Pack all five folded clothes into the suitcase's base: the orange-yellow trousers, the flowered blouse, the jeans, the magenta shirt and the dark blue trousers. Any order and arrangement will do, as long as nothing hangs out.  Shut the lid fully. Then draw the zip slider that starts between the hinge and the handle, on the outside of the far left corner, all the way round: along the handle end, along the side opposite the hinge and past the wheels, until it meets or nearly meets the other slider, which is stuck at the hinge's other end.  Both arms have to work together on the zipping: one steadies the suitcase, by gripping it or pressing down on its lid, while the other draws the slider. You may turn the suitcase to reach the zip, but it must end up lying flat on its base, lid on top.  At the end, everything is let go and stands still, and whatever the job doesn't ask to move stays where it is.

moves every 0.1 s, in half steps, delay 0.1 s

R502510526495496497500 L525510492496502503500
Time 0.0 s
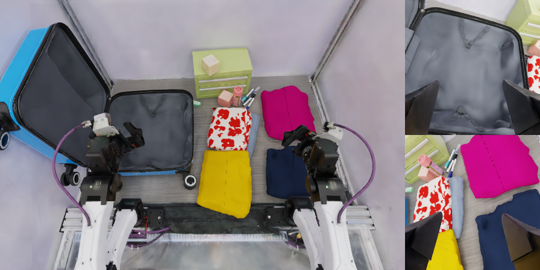C560 R578683350513535593588539473088 L423670354495528596596476512089

R501520552491492491500 L551518487492504503500
R503528578486488488500 L574528479489506506500
R505522592490486483500 L567532476487498506500
R506506596496484482500 L553536478487488506500
R504476572508488485500 L518524487491480505500
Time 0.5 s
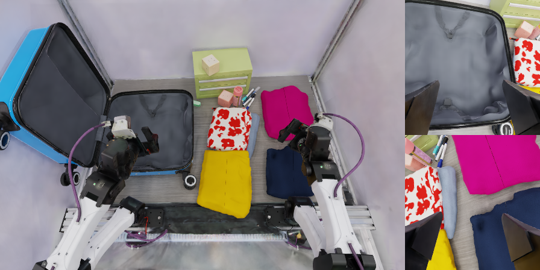C560 R578696361510552585591531470088 L441675350509535593598480498089

R505460578514486484500 L516520488492478503500
R506460586514486484500 L522514487494480503500
R506476600505484481500 L550514481492488503500
R505478580506488485500 L537504487496488501500
R507484576504488485500 L531500492498486500500
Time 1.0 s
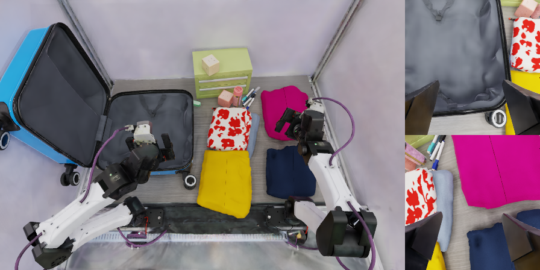C560 R579700375507557582594523476088 L453683346508544589599487498089

R506476582508486485500 L533498489498486498500
R506480602503484481500 L554498482498492498500
R505484580504486485500 L541492488499492496500
R505488576502486484500 L541504490498490500500
R507486578502486484500 L543504488496490501500
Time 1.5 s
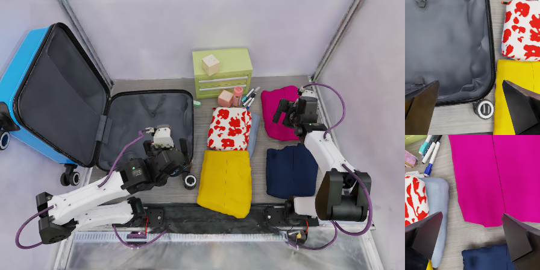C560 R579703388505561579597515482088 L465689342506551586600491499089

R506490598499484482500 L559500486496494499500
R505494576500486486500 L545494490500494498500
R504498570498486486500 L543502490498494500500
R502498568498484484500 L547498487498494498500
R502498587496484484500 L567500487496498501500
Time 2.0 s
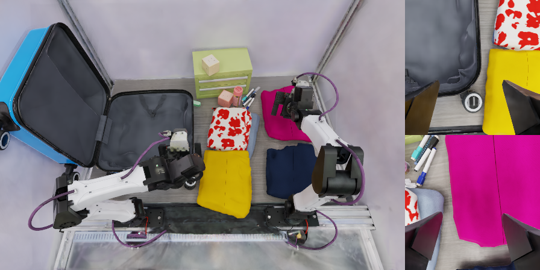C560 R581706403505565576599507487088 L478693339507556582600493497089

R501500564496486486500 L547500491
R498502545494488489500 L545504490498498500500
R495498533494488489500 L551504487496498501500
R494494541495488491500 L572506482492500501500
R493492535497490492500 L555504486494500501500
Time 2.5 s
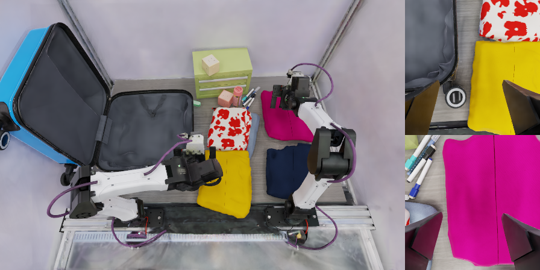C560 R582708412505568574600502491088 L489696336506559580600496495089

R490494518497492494500 L552510483492502501500
R490492503499494494500 L554510480490502501500
R490486503501494496500 L574512477488504502500
R489484508503494495500 L558510482490502501500
R489484508504494497500 L552514481490504503500
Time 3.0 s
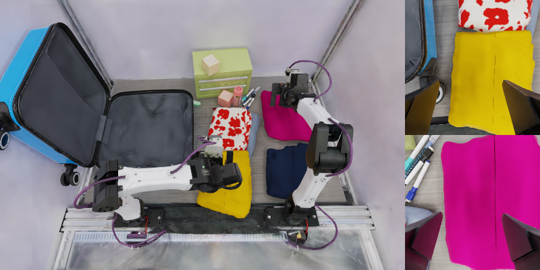C560 R582710413505569572600501493088 L503702333507565576600498492089

R489484508504494497500 L553512478488504504500
R491486507 L573514476488504504500
R496490503 L555512478490504503500
R498494500 L548514479491504505500
L540508480491502505500
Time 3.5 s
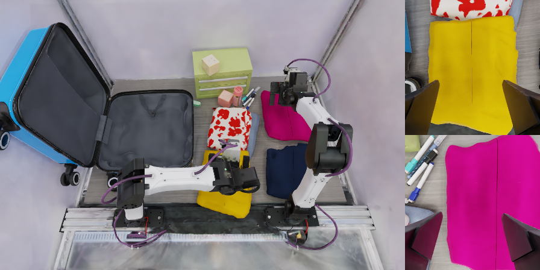C560 R581708414504569573600500495088 L515707329508570571599500488089

L550502483490502503500
L546506483490502503500
L528508484493502505500
L518502487495502505500
L516498488
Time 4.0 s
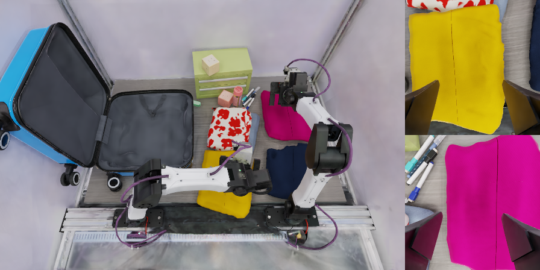C560 R581708414504569573600500495088 L524710327509573568599501486089

L515496490496500503500
L513496490
L511496492496500503500
L511496492
L509494493496500503500
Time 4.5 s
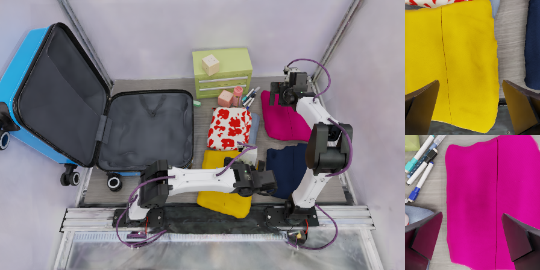C560 R581708414504569573600500495088 L527711326509574566599501485089

L505492493
L499490494
L495490495
L493490495
L495490497
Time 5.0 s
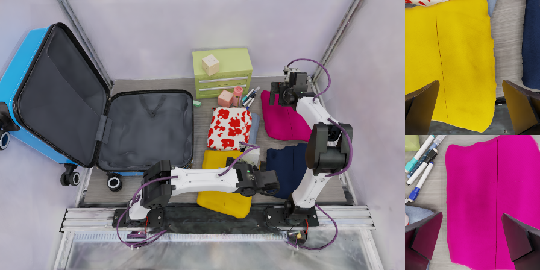C560 R581708414504569573600500495088 L528712326509575565599501485089

L495490497
L495490497
L496494499
L496498501
hold
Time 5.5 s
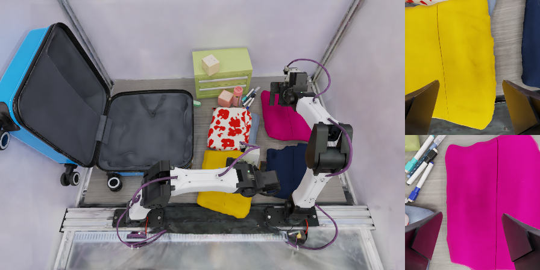C560 R581708414504569573600500495088 L528711325509576565599501485089

hold
L502498502
L502498502
hold
hold
hold
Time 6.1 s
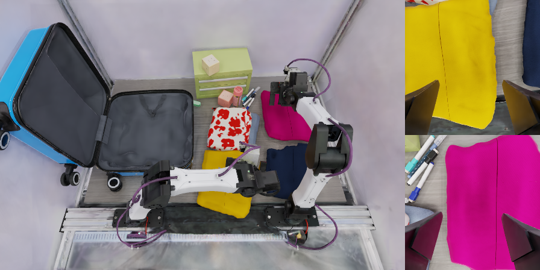C560 R581708414504568573600500495088 L528711325508576565599502485089

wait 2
R498528500 L501526506502496500500
R494556499500498500500 L503554508502492500500
R493586497 L503584510502490502500
R491614493498496500500 L499606510501488504500
R492596497 L499584508502490502500
R493598505 L501574508504494497500
R495606507 L503568510503496495500
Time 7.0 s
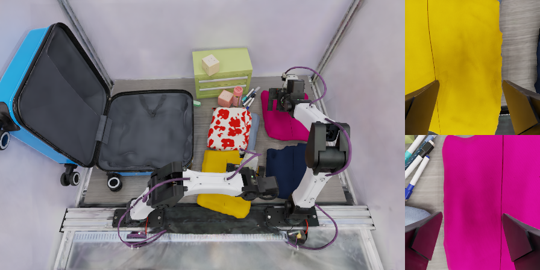C560 R581717414503567574600500496088 L528725325504576564599504490089

R494610501 L501568510503496495500
R495612495494498499500 L499568508
R495586495494498499500 L497548508
R495558497 L499530508
R495544497496498499460 L499528506502498498460
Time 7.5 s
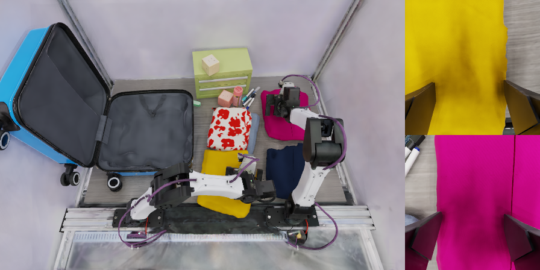C560 R580727415503566575600500496083 L528732325504575566599503490085

R497544492494498499460 L499528506502498498460
R496548488492498499460 L496530503500498498460
R496548488492498499460 L494530503498498500460
R496546488492498499460 L494530501496498501460
R498546484490498499460 L494530501496498501460
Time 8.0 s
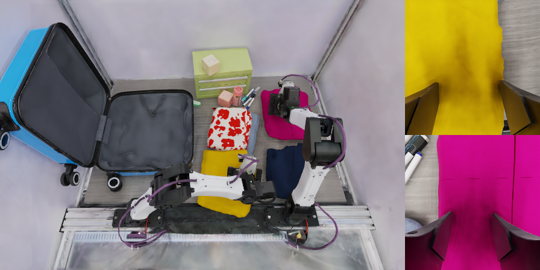C560 R580727416503564577600500496056 L529732326505574567599502490079

R497542480488498500460 L494528501
R497540478488498500490 L492498501495498507490
R499538476486498500490 L492468499494498515490
R499536476486498500490 L492466499494500517490
R498536474484498500490 L492440499497500519490
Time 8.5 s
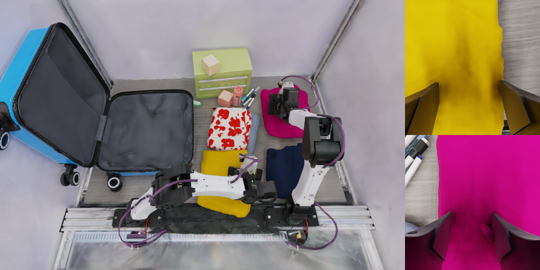C560 R580728417503563578600500496056 L530730326502574567599506490078

R500536474484498498490 L484418500499500522490
R500536474484500498490 L480398501502500528490
R500536474484498498490 L478414499504500526490
R500536474484498498490 L464414499518506528490
R498536474484498500490 L454412500534510529490
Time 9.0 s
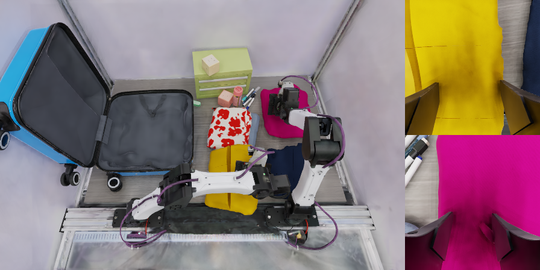C560 R580728417503563578600500497056 L532717326497574567599512491078

R509500464485502492490 L456394500549514529490
R520464453486504484490 L469374506560516526490
R516420441486504474490 L468366517566516523490
R513376432489504465490 L461368528570514522490
R513384446494504471490 L460398532558510522490
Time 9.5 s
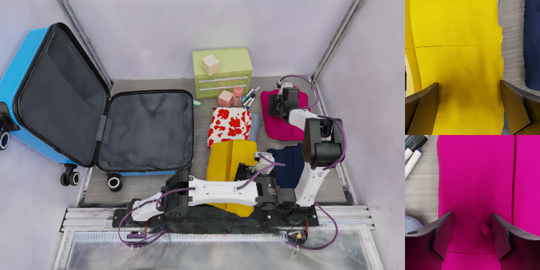C560 R579726411506568573600493498056 L531704322498558582596522486078

R516396473505506479490 L466418531543506516490
R524412499514508486490 L474432528530504512490
R526422511517508492490 L477442523523502509490
R523418517519508493490 L478444519521504509490
R521416519521508493490 L480446519519504507490
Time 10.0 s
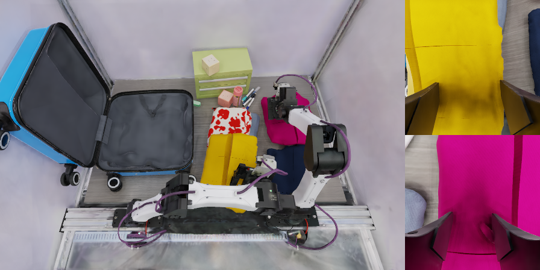C560 R579723405510573568599486500056 L529700324497549587595528488078

R519418522522508495490 L482450517519504507490
R516424524522506497490 L486454514515502504490
R509440523518504497490 L489460510510502503490
R506468517512502500490 L495468507506502499490
R503490510 L498478502
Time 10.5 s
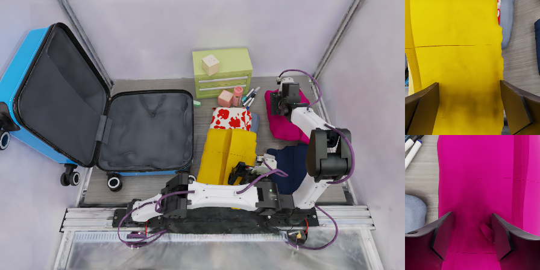C560 R581712407514566573599484496056 L527695326496542591594533489078

R503502506 L500490500
R499502506
R499502506 L504506497
R501504504 L504508497
R500504502 L504508497
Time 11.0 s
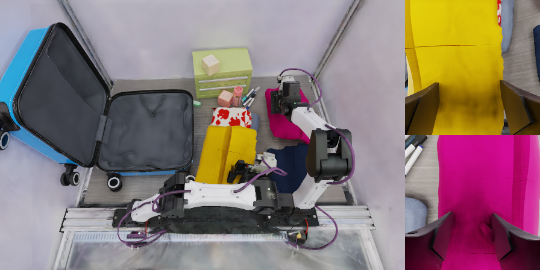C560 R581712408514565574599484496056 L526693326497541591594532489078

R500506500 L504510497
R500508498 L502510498
R497510496 L502510498
R497510496 L502510498
R497510496 L502510498
R497510496 L490488503512504502490
R497510496 L479466511525506507490
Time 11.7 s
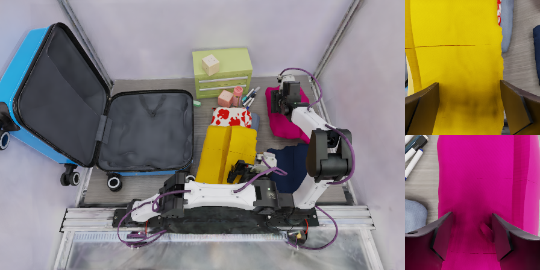C560 R581711408514565575599484496056 L526693326497541591594532489078

R497510496 L455458527519504507490
R497510496 L437444543508498503490
R497508496 L423438555498494500490
R497508496 L439446551497492496490
R500506498 L437472551492492499490
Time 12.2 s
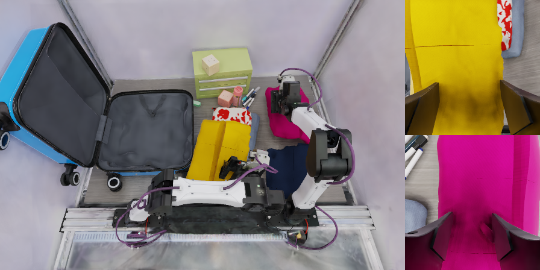C560 R581711408514565575599484496056 L516685332496537593593535491078

R500506498 L438498547488492504490
R500506498 L430514550483492506490
R500504498 L445510542484494502490
L445506540482494499490
L445506538481496497490
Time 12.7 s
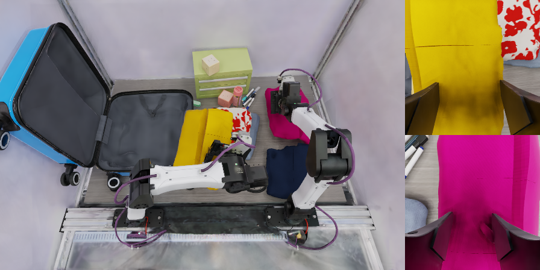C560 R581712408513565575599484496056 L504682341489541591593537494078

L434512546480494499490
L447514540482494499490
L449512540482496499490
L453516539482498499490
L442520547479496497490
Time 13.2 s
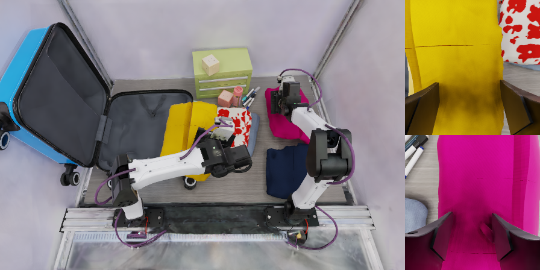C560 R581712408513565575599484496056 L489682350483548586592539496078

L453516539481496497490
L455512541483498494490
L457514540483500494490
L446518548481500495490
L458514542483498494490
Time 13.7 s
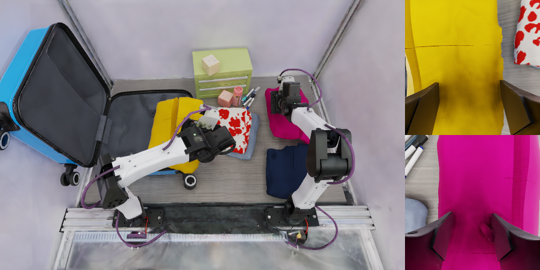C560 R581712408513565575599484496056 L475682359477555580592540499078

L461512542485500492490
L464514544483502492490
L455516551482500490490
L462514544486500490490
L466514543486502490490
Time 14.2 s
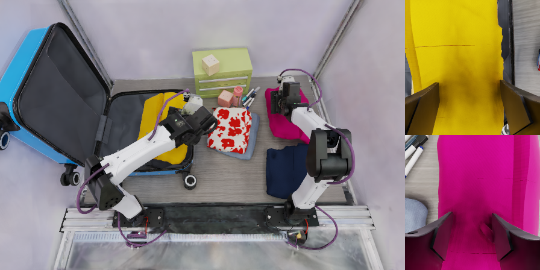C560 R581712408513565575599484496056 L463682367472561574591540501078

L468512547486504490490
L459512556484502488490
L467508551490500487490
L473516552490502485490
L480524557492504483490
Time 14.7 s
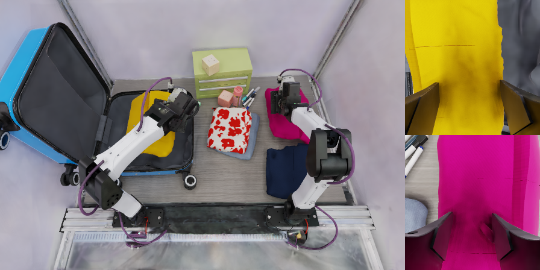C560 R581712408513565575599484496056 L450684373468568566591542501078

L473532568491502481490
L481558563495502478490
L503584552497506478490
L524600539501510476490
L533606532502508473490
